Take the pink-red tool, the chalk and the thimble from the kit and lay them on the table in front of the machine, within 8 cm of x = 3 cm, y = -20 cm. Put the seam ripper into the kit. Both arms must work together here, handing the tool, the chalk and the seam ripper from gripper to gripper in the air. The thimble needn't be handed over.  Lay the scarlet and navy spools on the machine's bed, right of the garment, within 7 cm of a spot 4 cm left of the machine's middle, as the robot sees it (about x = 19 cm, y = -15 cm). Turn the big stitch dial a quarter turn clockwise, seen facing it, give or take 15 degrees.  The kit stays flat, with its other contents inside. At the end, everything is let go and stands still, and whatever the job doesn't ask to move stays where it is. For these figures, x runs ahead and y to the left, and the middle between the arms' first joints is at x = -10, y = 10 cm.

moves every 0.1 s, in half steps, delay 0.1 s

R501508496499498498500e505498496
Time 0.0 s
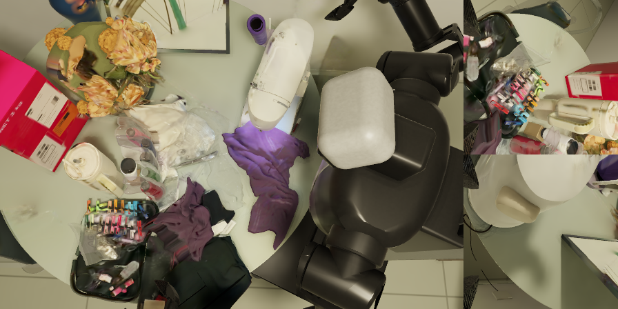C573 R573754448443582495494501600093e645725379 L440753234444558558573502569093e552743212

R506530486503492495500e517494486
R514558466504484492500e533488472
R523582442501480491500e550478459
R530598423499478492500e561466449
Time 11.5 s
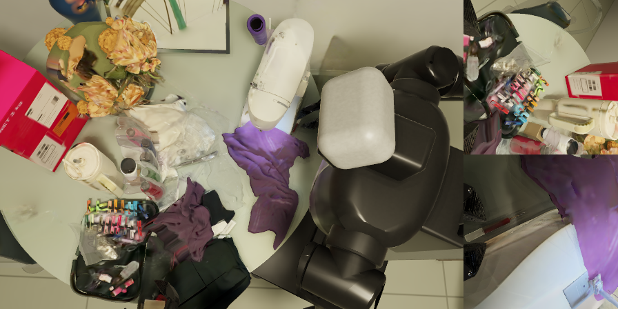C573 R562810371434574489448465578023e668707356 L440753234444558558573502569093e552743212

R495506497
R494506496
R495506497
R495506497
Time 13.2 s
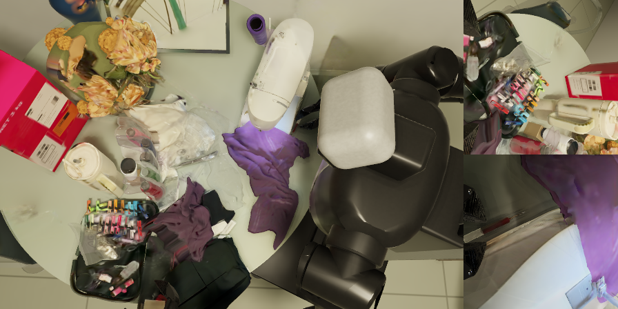C573 R562812372434574489448465578022e667708356 L440753234444558558573502569093e552743212

hold
R498500494
R498500492
R497500490
R496500493
R494500494
R494500496
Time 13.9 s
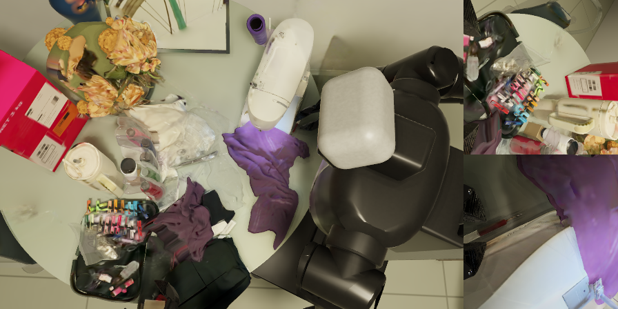C573 R561812370434574489448466578022e667708356 L440753234444558558573502569093e552743212

R497500497
R499502498
R499504498
R499504498
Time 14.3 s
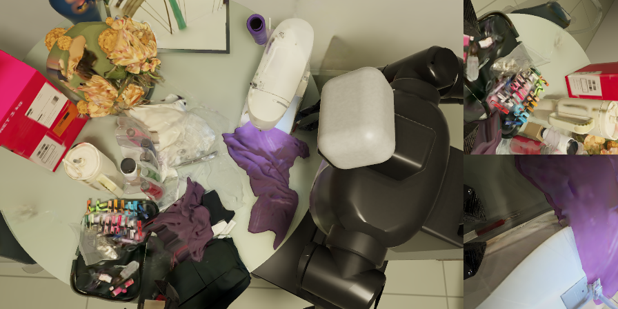C573 R561812370434574489448466578022e667709355 L440753234444558558573502569093e552743212

hold
R499502498
R500504500
hold
hold
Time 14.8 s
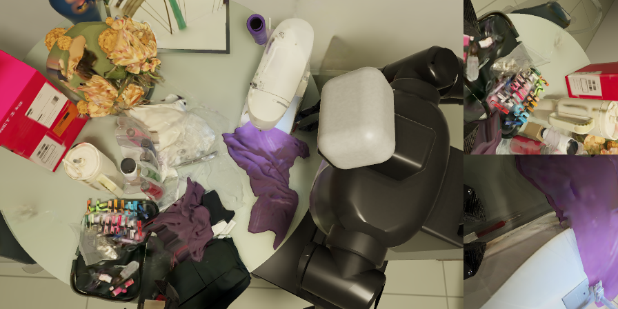C573 R561813370434574489448466578022e667709355 L440753234444558558573502569093e552743212

hold
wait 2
R500502500500500500490
R500500500499500498490
R500500500499500498493
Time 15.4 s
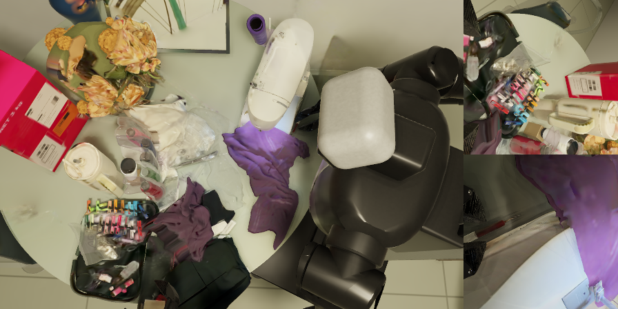C573 R561813370434575489448466578015e667709355 L440753234444558558573502569093e552743212

hold
hold
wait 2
R498502501
R496504501
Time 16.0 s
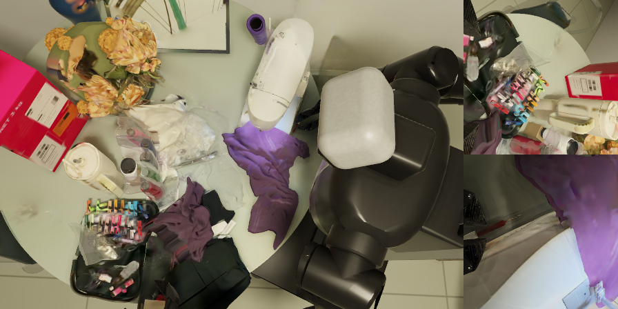C573 R560813370434574489448466578013e667709356 L440753234444558558573502569093e552743212

R498504501
R502504499500500500487
R502504499500500500487
R502504499500500500489
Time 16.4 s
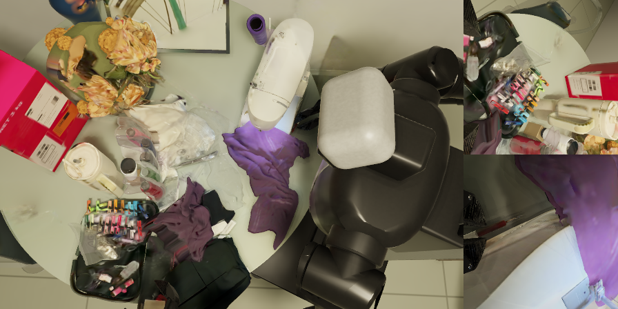C573 R560813370434574489448466578012e666710356 L440753234444558558573502569093e552743212

R502504499500500500489
R504502499499500498489
R504502499
R504504499
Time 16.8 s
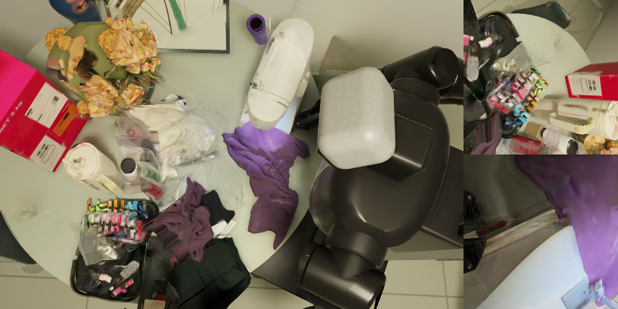C573 R560813370434574489448466578011e666709356 L440753234444558558573502569093e552743212

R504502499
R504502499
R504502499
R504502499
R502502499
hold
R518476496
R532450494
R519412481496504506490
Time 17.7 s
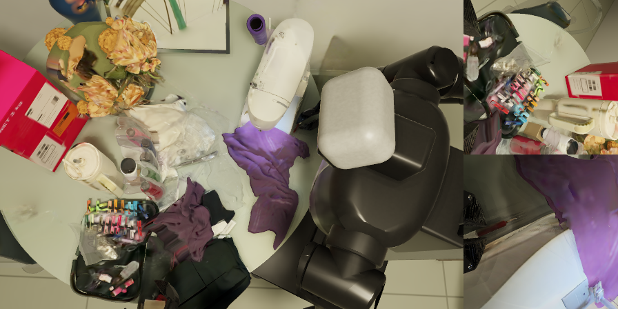C573 R563809369435575488448467578011e669705354 L440753234444558558573502569093e552743212

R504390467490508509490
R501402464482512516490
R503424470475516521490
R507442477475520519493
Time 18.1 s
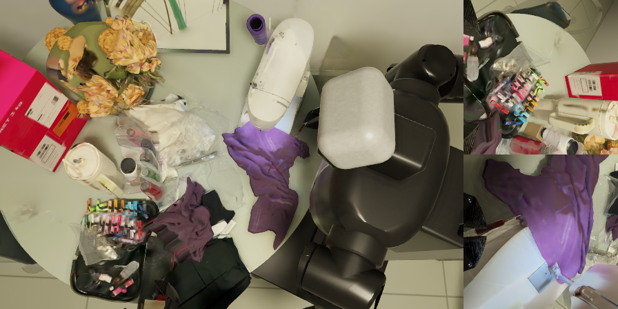C573 R564790362426566485458473586000e673693347 L440753234444558558573502569093e552743212

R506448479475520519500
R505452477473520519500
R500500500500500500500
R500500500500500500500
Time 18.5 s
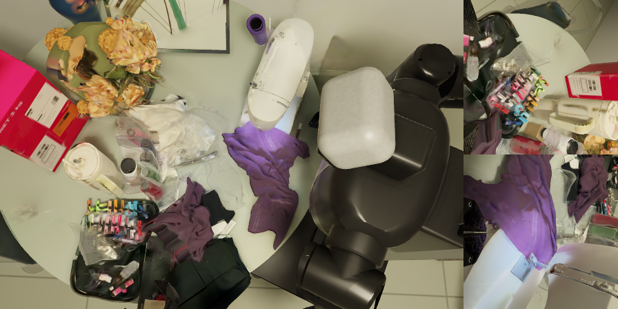C573 R566784358420557484469482593000e675689342 L440753234444558558573502569093e552743212

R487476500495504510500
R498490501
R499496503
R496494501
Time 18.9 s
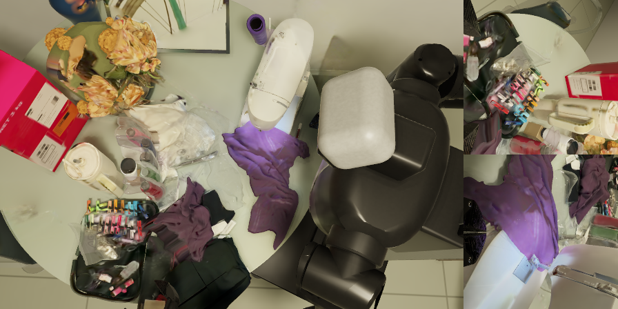C573 R565783358419556483469483594000e675689343 L440753234444558558573502569093e552743212

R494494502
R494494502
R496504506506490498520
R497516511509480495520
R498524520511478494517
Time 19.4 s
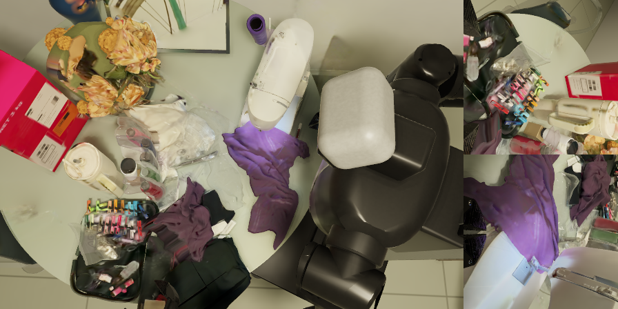C573 R565784358421557480463481591013e674690345 L440753234444558558573502569093e552743212

R499518515508486498507
R500518513508484498500
R500522515511480496500
R498524520513478496500
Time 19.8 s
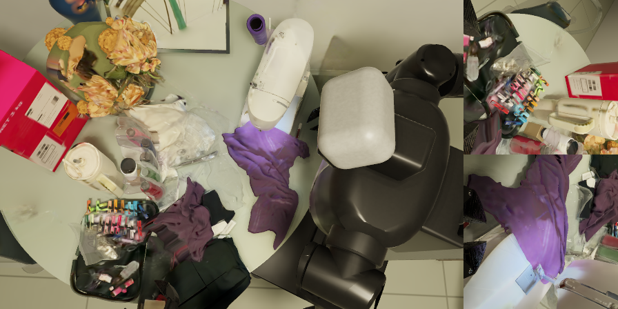C573 R566789361425561474451477584019e673693353 L440753234444558558573502569093e552743212

R498514513508484498500
R498514513508484498500
R500520515509482495500
R499522517509482495500
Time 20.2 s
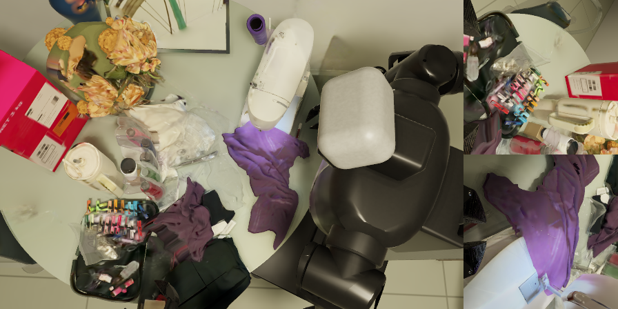C573 R566792362430564468442475577019e672695359 L440753234444558558573502569093e552743212

R499518515508484498500
R498516513508484498500
R499516511508486498500
R499514509508486498500
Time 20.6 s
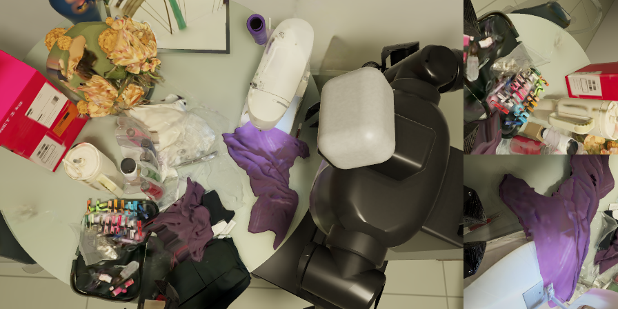C573 R566796365436568464432472568019e669698367 L440753234444558558573502569093e552743212

R500514506505488496500
R498510507504490499500
R498512507504490499500
R500508506504492499500
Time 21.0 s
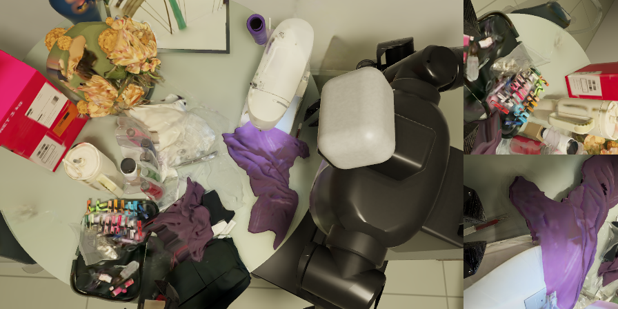C573 R566799366440570461427472562019e667699371 L440753234444558558573502569093e552743212

R497506505504494499500
R499508504504492499500
R498508507504492499500
R500506506504494499500
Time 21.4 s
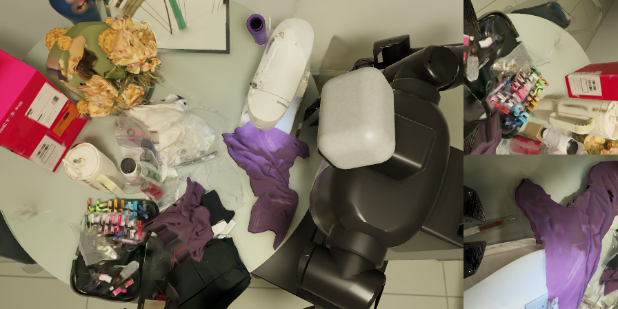C573 R566800367443572460424471558019e666700373 L440753234444558558573502569093e552743212

R499506504504494499500
R499506504503494497500
R497506505502494499500
R497506505502494499500
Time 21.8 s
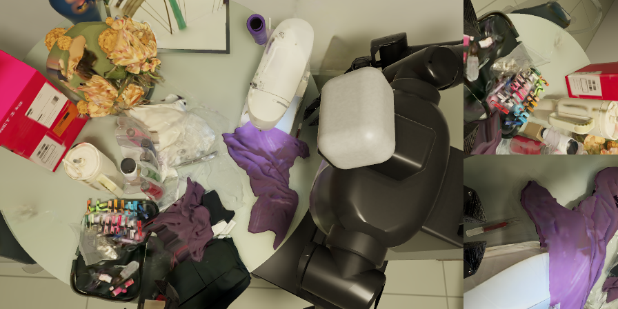C573 R567801368445573459421471554019e665700375 L440753234444558558573502569093e552743212

R499508504504494499500
R499506504504494499500
R499506504504494499500
R500506506504494499500
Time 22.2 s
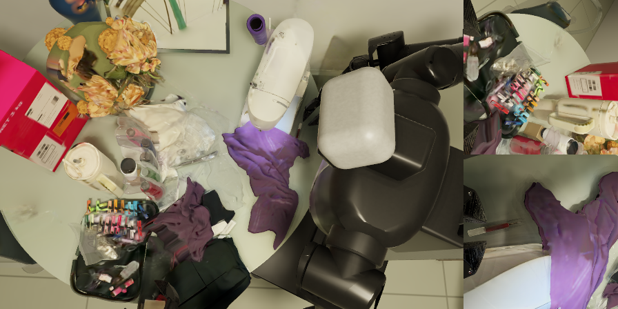C573 R567803368447574459419471551019e664701377 L440753234444558558573502569093e552743212

R499506504
R499504503502496499500
R499502503
hold
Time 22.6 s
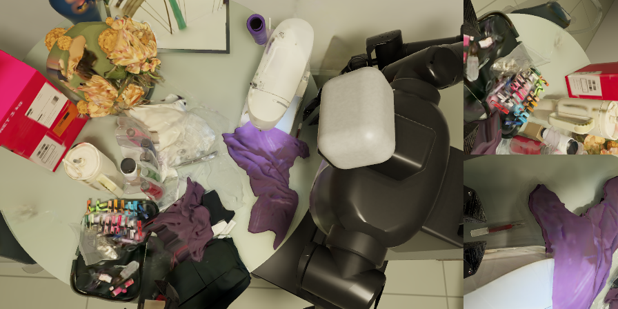C573 R567804369449575459418471549019e663701378 L440753234444558558573502569093e552743212

hold
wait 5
R496508495
R493516492
R491518492499498498500
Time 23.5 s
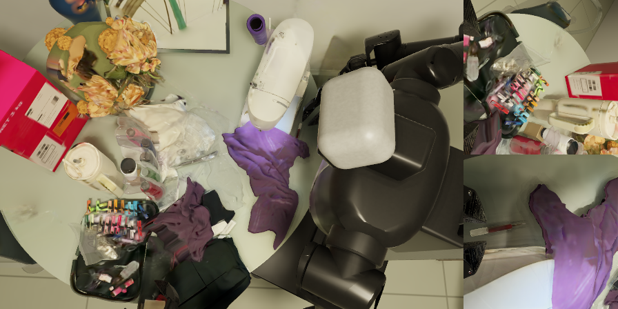C573 R566805369449575458417470548019e663702379 L440753234444558558573502569093e552743212

R492516496
R492512496
R494512496
R492512496
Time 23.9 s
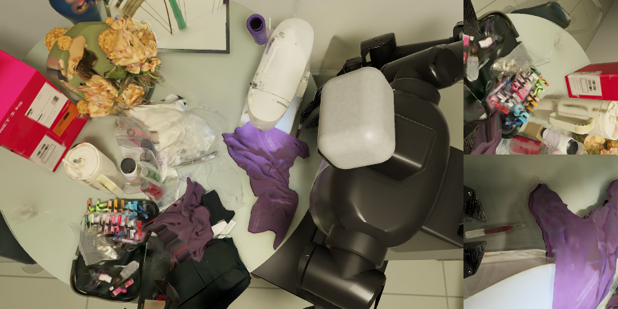C573 R565808367450576457416471547019e661704380 L440753234444558558573502569093e552743212

R493512498
R495510497
R495508497
R495508497
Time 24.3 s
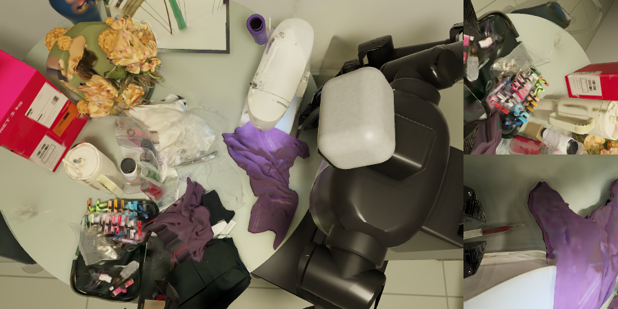C573 R564810366450576457416471547019e660706380 L440753234444558558573502569093e552743212

R495506497
R497506499
R497506499
R497508499
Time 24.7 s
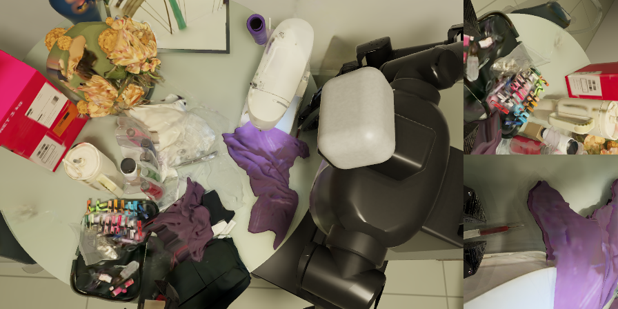C573 R563811366450576457416471547019e659707380 L440753234444558558573502569093e552743212

R495506497
R495506497
R495506497
R496506499
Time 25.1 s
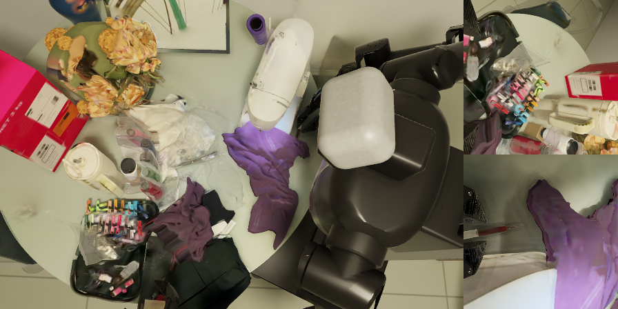C573 R563812365450576457416471547019e659708380 L440753234444558558573502569093e552743212

R496504499
R497504499500500500491
R497506499500500500491
R497504499500500500482
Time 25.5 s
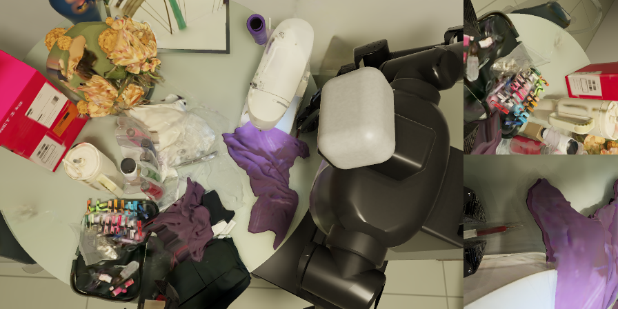C573 R562813365450576457416471546014e658709380 L440753234444558558573502569093e552743212

R497502499500502500487
R498500501500502500491
R500500500500500500491
R500500500500500500491
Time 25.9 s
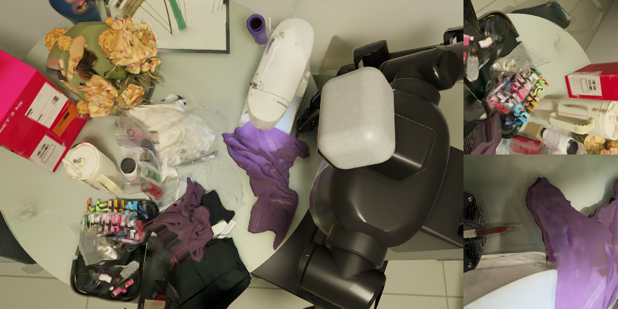C573 R562813365450576457416471547010e659708379 L440753234444558558573502569093e552743212

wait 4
R514474498
R530448495
R524418484494508502491
R512400471489514504491
R506416473482522508491
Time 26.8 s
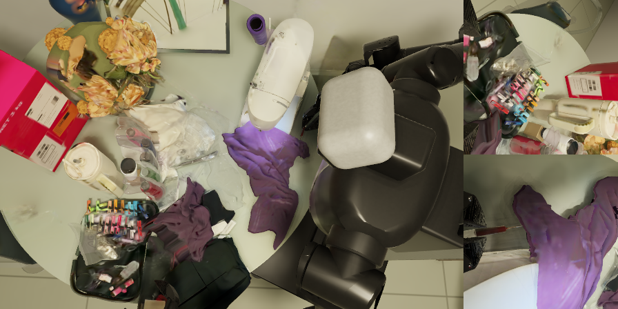C573 R565798361447573457419472552010e665700375 L440753234444558558573502569093e552743212

R505438482478528511491
R506456487478530509491
R504458486476528510491
R505462488476528510491
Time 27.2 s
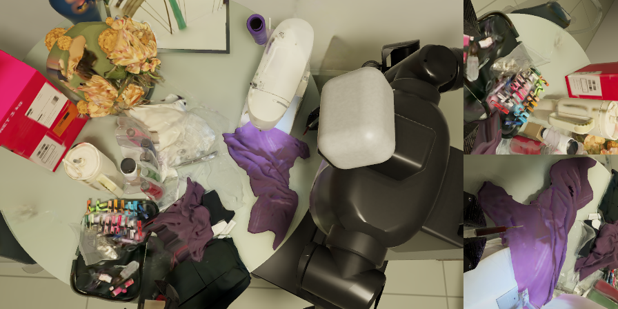C573 R565787357432560458434476571010e671694364 L440753234444558558573502569093e552743212

R505466490478530509491
R505468488476530510491
R506466486476530510491
R506468487476530510491
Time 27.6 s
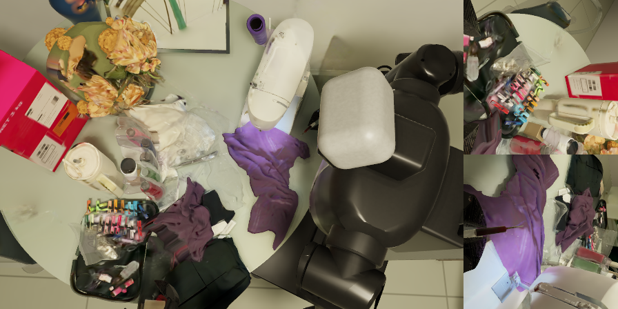C573 R565779355420548465453485587010e673691355 L440753234444558558573502569093e552743212

R506466486476530510491
R505476490479524507491
R504482492485516505491
R503490497492508502491
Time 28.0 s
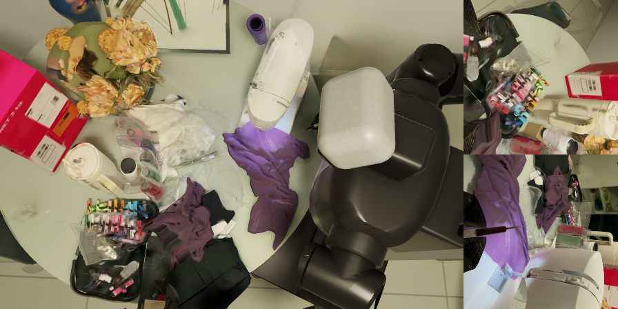C573 R565773353412538473469496595010e675689348 L440753234444558558573502569093e552743212

R501496497
hold
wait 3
R495500491496504501491 L507502510502502499493
R491502484491506505491 L514504518501502497493
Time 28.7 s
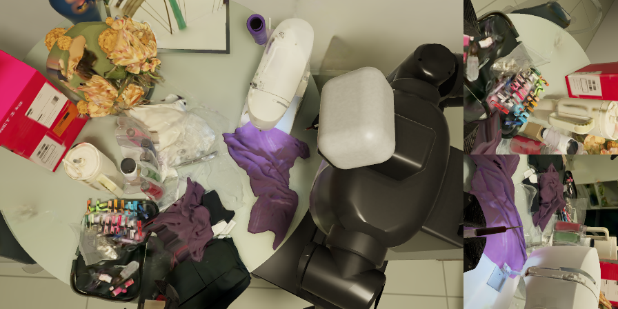C573 R565773353411538474471498596010e675689346 L440753234444558559573501569092e552744212

R487502479489506506491 L521506525503502497495
R485502480489506506491 L521506525503504497500
R485500480489506506491 L521508525503504495500e516496491
R485500480489506506491 L521508525e517494488
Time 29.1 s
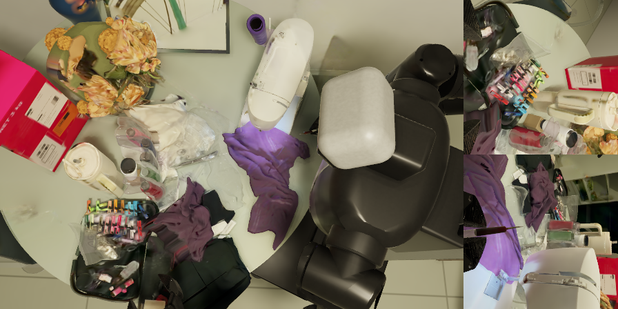C573 R563773348409532475475504597010e674691344 L444754240446558561574498567086e554744213

R490500489493504504491 L515506514
R490500489493504504491 L516504516503502497494
R488500483491506505491 L517506520505502496494
R485500480489506506491e496514501 L521506525503504497495
